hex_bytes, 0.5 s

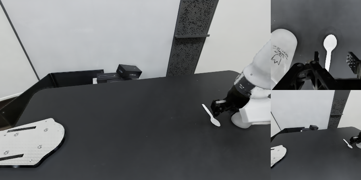R 352 384 355, 8 96 27, -100 9 -3, 55. Camera 463, 1 61 79, 100 -2 0

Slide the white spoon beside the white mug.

82B80696F7FD80180763B
